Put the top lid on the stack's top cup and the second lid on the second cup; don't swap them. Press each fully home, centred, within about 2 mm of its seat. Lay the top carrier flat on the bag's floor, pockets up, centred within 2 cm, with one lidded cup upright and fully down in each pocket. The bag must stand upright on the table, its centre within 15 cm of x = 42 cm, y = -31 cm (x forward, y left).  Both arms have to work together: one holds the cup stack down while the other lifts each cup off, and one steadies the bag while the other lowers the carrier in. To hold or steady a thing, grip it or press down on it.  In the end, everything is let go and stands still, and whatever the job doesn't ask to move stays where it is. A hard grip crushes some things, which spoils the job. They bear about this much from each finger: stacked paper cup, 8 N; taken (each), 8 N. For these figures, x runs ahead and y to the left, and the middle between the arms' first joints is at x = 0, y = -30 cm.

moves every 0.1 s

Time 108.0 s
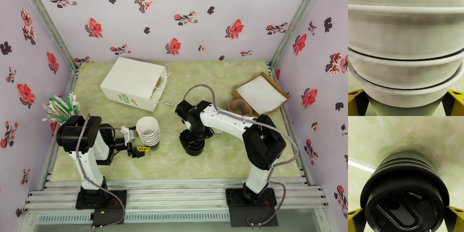C559 R522727355504600498589497545076 L467720352597518519520498402073

R500499500500500499495
R500499500500500499494
R500499500500500499495
hold
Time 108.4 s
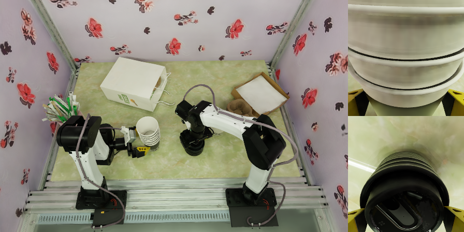C559 R522727355505600497589497545074 L467720352597518519520498402073

hold
R500499500500500500506
hold
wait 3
R499493500
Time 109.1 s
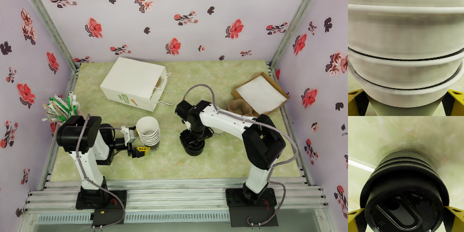C559 R522727355505600497589497545074 L467720352597518519520498402073

R499487500
R499471500
R500459501
R511451504
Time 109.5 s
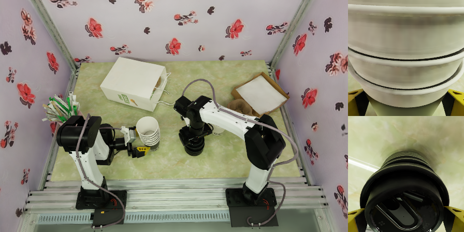C559 R521719356505600497589497545074 L467720352597518519520498402073

R522449505
R537461508
R546471512
R549481514
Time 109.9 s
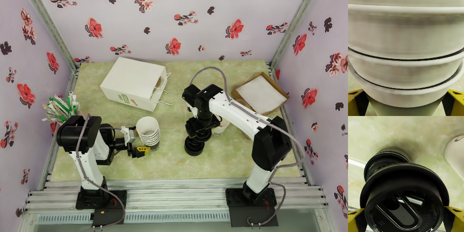C559 R528710359505600497590497543074 L467720352597518519520498402073

R547485515500497501500
R543487514501495501500
R538488513502495502500
R531489510502495502500
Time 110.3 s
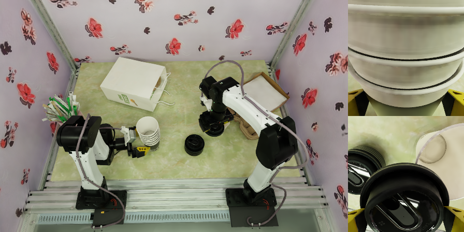C559 R542708365506600494591497542074 L467720352597518519520498402073

R521490506503495502500
R517490505503495502500
R516490505503496502500
R517490506503497502500
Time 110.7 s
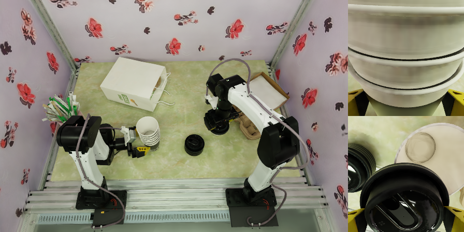C559 R548708367506600493590497544074 L467720352597518519520498402073

R515490506503498502500
R513489505504497502500
R511489506504498502500
R512490506504498502500
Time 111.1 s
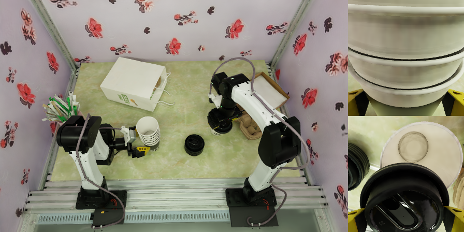C559 R551708368506600493590497544074 L467720352597518519520498402073

R512490506504498502500
R510490505503498502500
R507491503503498502500
R504491502503498502500
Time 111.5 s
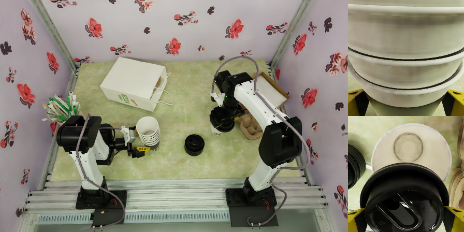C559 R553707369506600494589497545074 L467720352597518519520498402073

R504493501503499501500
R504493501503499501500
R503493502503499502500
R503493501503499502500
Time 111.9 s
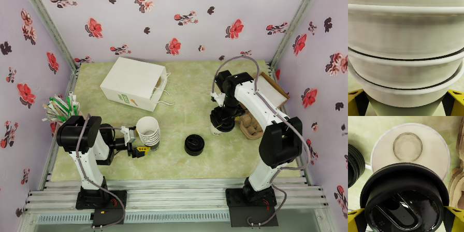C559 R553707369506600494589498545074 L467720352597518519520498402073

R502494501503500501500
R500496500
hold
hold
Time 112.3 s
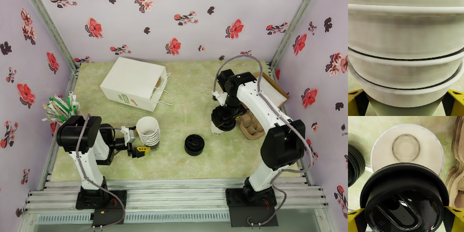C559 R554705370505600497589497546074 L467720352597518519520498402073

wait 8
R498503507
R496505513501500501500
R494506519
R492508523
R492507524
R493506521
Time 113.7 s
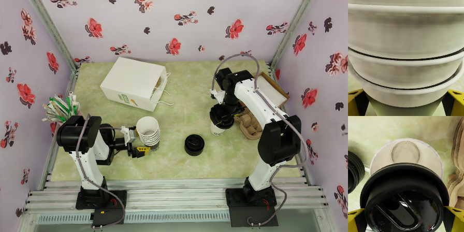C559 R553706373505600496589497546074 L467720352597518519520498402073

R494506518
R494507516
R495507515
R496508512
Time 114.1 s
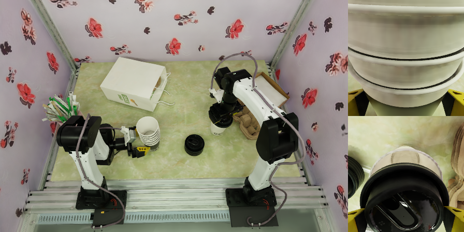C559 R552708375505600496589497546074 L467720352597518519520498402073

R497508509500500500500
R497507508
R498507506
R498507506
R498506506
R498506506
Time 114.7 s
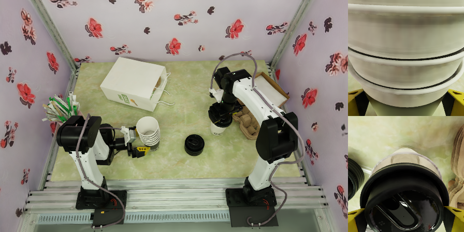C559 R552708376505600497589497545074 L467720352597518519520498402073

R498506506
R498505506
R498502505
R498499504
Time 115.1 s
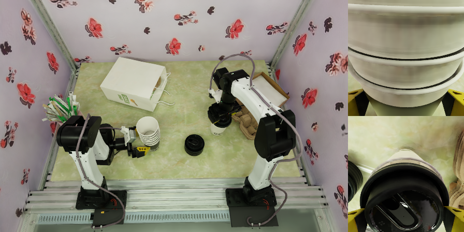C559 R552710377505600495589497546074 L467720352597518519520498402073

R499498503
R500498502
hold
hold
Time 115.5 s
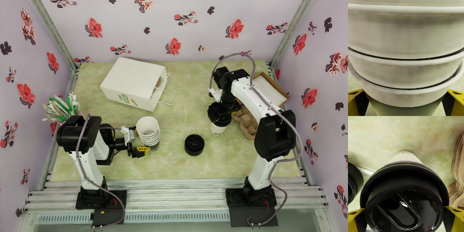C559 R551709377505600497589497545074 L467720352597518519520498402073

hold
R499502501501500500500
R499503503
R499505503
R500507502
R500508500
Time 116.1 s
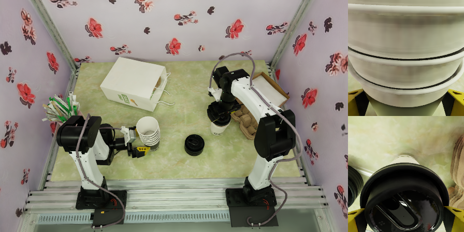C559 R551710379504600498589497545074 L467720352597518519520498402073

R501510499
R501511497
R502513495
R503515493
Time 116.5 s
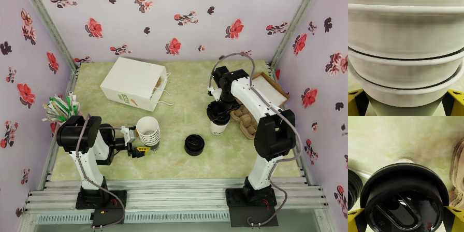C559 R551710380504600500589497545074 L467720352597518519520498402073

R504516491497500499500
R504516489496500499500
R504516490496500499500
R502512493
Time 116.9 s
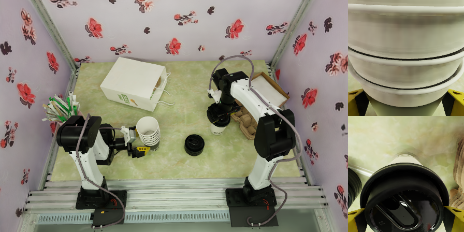C559 R551712378504600498589497545074 L467720352597518519520498402073

R502510494
R502509493
R502508493
R502508492
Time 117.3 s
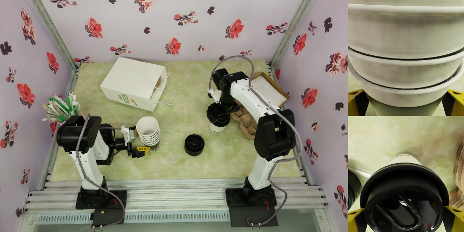C559 R551713379504600499589497545074 L467720352597518519520498402073

R502508492
R502507493
R502507492
R502507493
R502507493
R502507493497500499500
R502507492497500499500
R502507492497500499500
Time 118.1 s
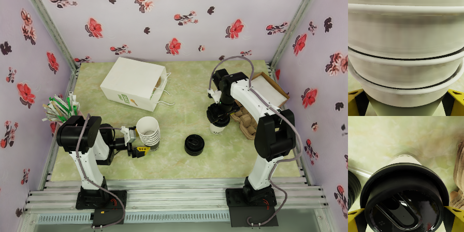C559 R551713379504600499589497545073 L467720352597518519520498402073

R502507493497500499500
R502507493497500499500
R502507493497500499500
R503501486494499499500
R504495480491499499500
R496487489495497504500
R488479499499496509500
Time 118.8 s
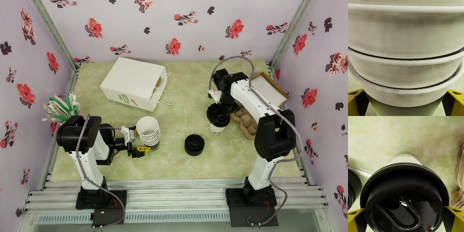C559 R550713378502600498589499546073 L467720352597518519520498402073

R482473512504495514500
R479469526511495517500
R481473529513495518500
R483477530514495519500
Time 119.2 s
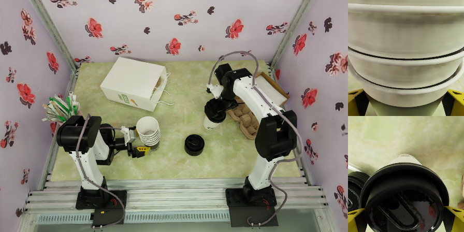C559 R546708382488599502587509549073 L467720352597518519520498402073

R483477532515495520500
R482476533517494521500
R481475532518494521500
R481475530518494520500
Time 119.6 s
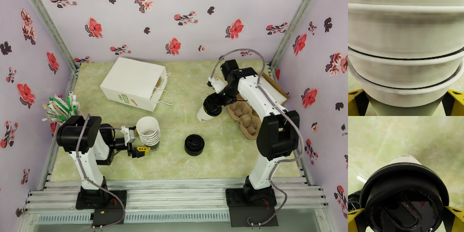C559 R542705390471595511583519552073 L467720352597518519520498402073

R481475528518493520500
R482474527518493520500
R483472527519493521500
R483471527519493521500
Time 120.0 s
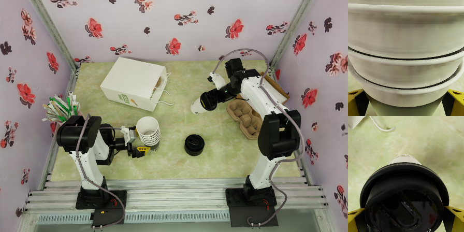C559 R539702396455587519577527558073 L467720352597518519520498402073

R482470528520493521500
R481469529520493521500
R481470530521493521500
R481472531521493521500
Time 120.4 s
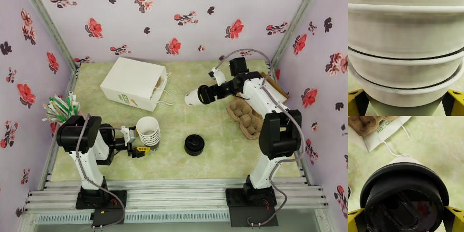C559 R535698402440575528570532564073 L467720352597518519520498402073

R482475533520493521500
R482478535520493521500
R482481535519493521500
R482483535519493520500
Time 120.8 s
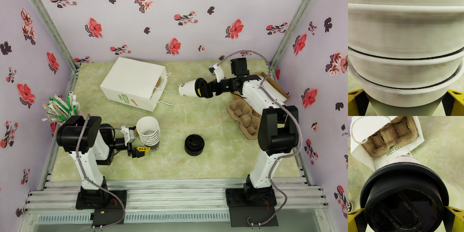C559 R531696410427559534561534572073 L467720352597518519520498402073

R482483535520493520500
R482483535521493520500
R483488534520493519500
R484491534520494518500
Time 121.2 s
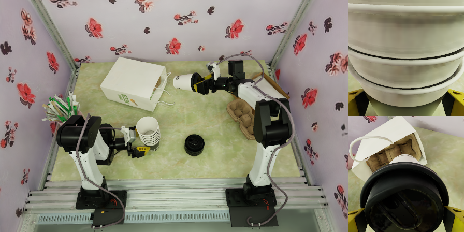C559 R526698419417542536552534579073 L467720352597518519520498402073

R484501528515495515500
R484505521511496511500
R485506515508496508500
R488501511507497506500
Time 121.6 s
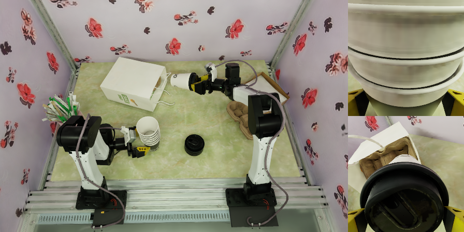C559 R524706425413534537548536580073 L467720352597518519520498402073

R486498508506496505500
R485495505506496504500
R484494504506496504500
R484493505506496503500
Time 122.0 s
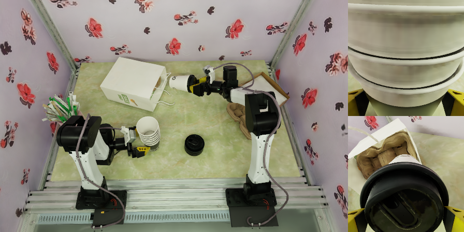C559 R522710426413533536547537580073 L467720352597518519520498402073

R486492505506496503500
R487492505505496503500
R487490506506496503500
R486488507506496503500
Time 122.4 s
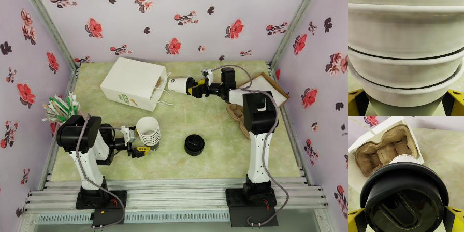C559 R521714425412534534546539580073 L467720352597518519520498402073

R487485508507496503500
R488482507508497503500
R490481507508497503500
R491481506508497503500
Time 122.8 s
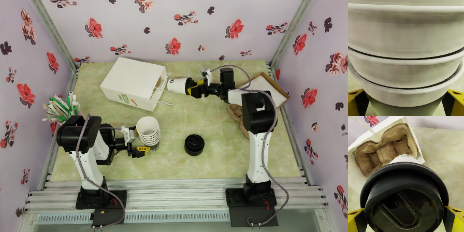C559 R520715426412534533545540580073 L467720352597518519520498402073

R491482506507497503500
R491482506507497503500
R492484505507498502500
R495489503505498501500
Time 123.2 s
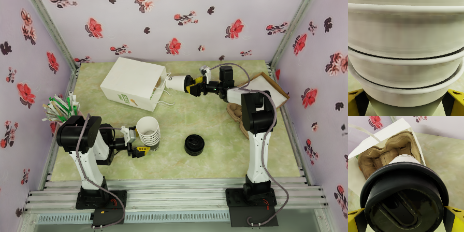C559 R518711427411530533543536583073 L467720352597518519520498402073

R498495502
R500497501
hold
R501503500
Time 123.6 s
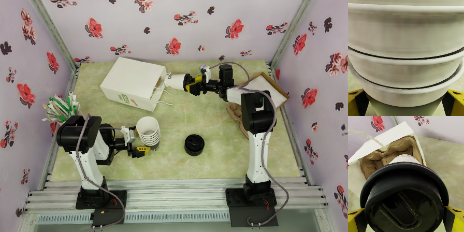C559 R517709427410529533542535584073 L467720352597518519520498402073

R501503500
R501503500
R501502500
R501502500
R501502500
R501502500
R501502500
R495499505502503501500
R489496511504506502500
R480498512505506503500
R472500512505506503500
R470503510504505503500
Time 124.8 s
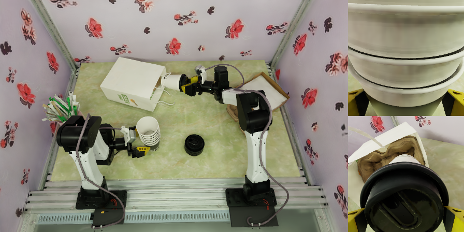C559 R511712428410527534542534584073 L467720352597518519520498402073

R470503510503505502500
R475501511503505502500
R478499512503505502500
R483497513504505502500
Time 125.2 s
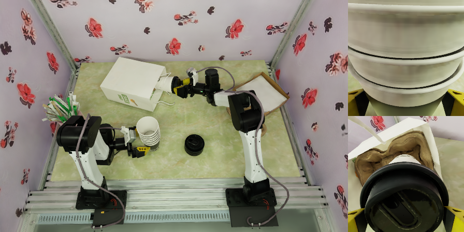C559 R502715428410527534542534584073 L467720352597518519520498402073

R485496514504505503500
R487495514504505503500
R487495513503505503500
R488496512503504502500
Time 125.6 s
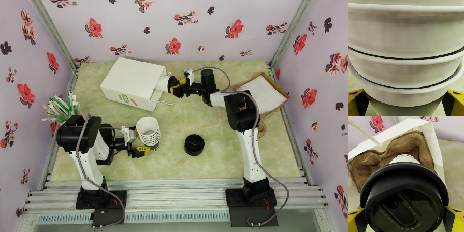C559 R498716430410525534542534584073 L467720352597518519520498402073

R488497512503504502500
R488498511502504502500
R488500511502505502500
R488499510501505502500
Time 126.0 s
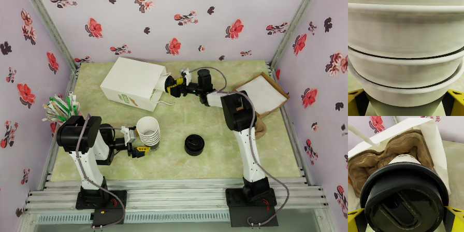C559 R494718431409525534541534585073 L467720352597518519520498402073

R488498511502504502500
R489497511502504502500
R489496512502504502500
R489496511501505502500
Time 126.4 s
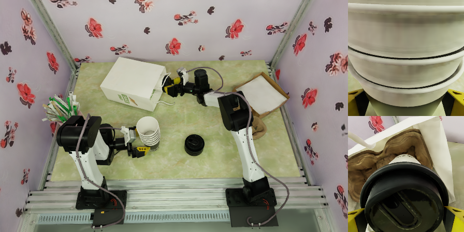C559 R490719433409524534541533585073 L467720352597518519520498402073

R488496510501505501500
R488497509501504501500
R489498509501504501500
R493500509500504501500
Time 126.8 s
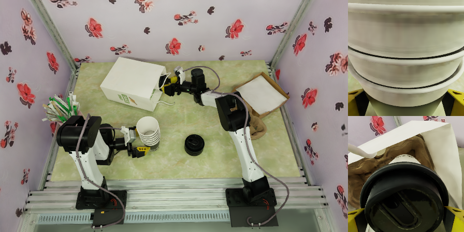C559 R487718434409522534540532586073 L467720352597518519520498402073

R494501508499505501500
R493501508499504501500
R493500508499504501500
R492500507499504501500
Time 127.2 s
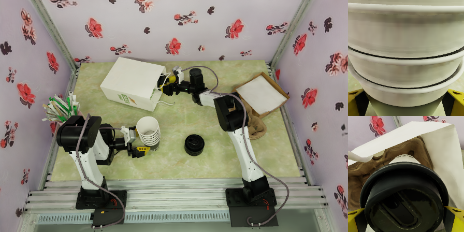C559 R485718435409522534540532586073 L467720352597518519520498402073

R492500506499504500500
R494500506499504500500
R496500506499504500500
R499501505498504500500
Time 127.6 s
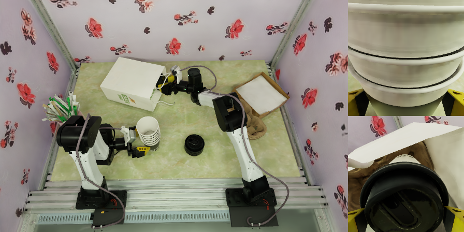C559 R483718435409521534540531586073 L467720352597518519520498402073

R500502505498504500500
R500502505498504500500
R500501505498504500500
R500501504499504500500
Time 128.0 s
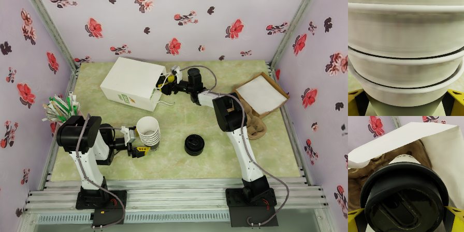C559 R483718436409522536541532585073 L467720352597518519520498402073

R500500503
hold
hold
hold
